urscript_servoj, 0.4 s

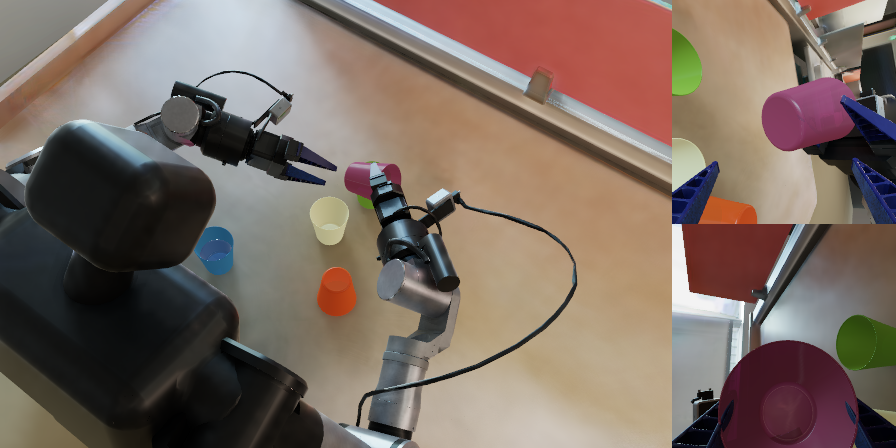R joints -21 -30 9 -102 -69 41 -53, 517 -79 218, 71 64 -29, -3 -39 -92, 76. L joints -32 36 -20 -86 102 47 83, 478 16 209, 41 -87 -28, -15 -36 92, 102. Camera -126 -432 1300, 42 29 -86, 57 -82 0
servoj([-0.3748, -0.5155, 0.1594, -1.7717, -1.2054, 0.7133, -0.9205]) # right
rq_move(68) # right
servoj([-0.5563, 0.6217, -0.3466, -1.4946, 1.7755, 0.8187, 1.4419]) # left
rq_move(2) # left

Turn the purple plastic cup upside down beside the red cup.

servoj([-0.2924, -0.3940, 0.1102, -1.6822, -1.5073, 0.6199, -1.0936]) # right
rq_move(86) # right
servoj([-0.5160, 0.5242, -0.3104, -1.4658, 1.8156, 0.7004, 1.3597]) # left
rq_move(0) # left
